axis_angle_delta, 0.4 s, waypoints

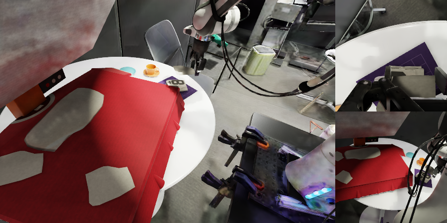R 539 -312 102, 1 0 -100, -67 74 -1, 62. Camera 327 446 526, 29 -67 -69, -87 -48 10

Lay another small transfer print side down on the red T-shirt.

position: -2.0 14.7 4.3; rotation: 0.02 0.40 0.92 2.5; gripper: 5.2
